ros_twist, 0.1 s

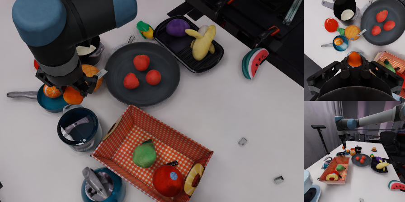R 824 -53 182, 1 -14 -99, -65 75 -12, 40. Camera 884 314 753, -29 -34 -89, -75 66 0

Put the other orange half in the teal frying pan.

twist: {linear: {x: 0.084, y: -0.188, z: -0.106}, angular: {x: 0.23, y: 0.10, z: 1.15}}
gripper: {position: 0.000}
